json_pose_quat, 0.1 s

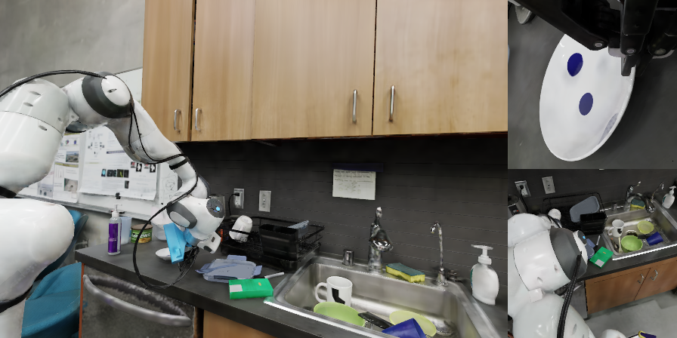R 595 106 153, 32 67 -67, -30 -60 -74, 4. Camera -177 -547 504, 91 41 0, 41 -91 4
{"arm": {"position": [0.595, 0.106, 0.153], "rotation": [0.398, -0.890, 0.206, -0.090], "gripper": 0.004}}

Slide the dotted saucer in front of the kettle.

{"arm": {"position": [0.596, 0.106, 0.153], "rotation": [0.398, -0.889, 0.207, -0.090], "gripper": 0.000}}
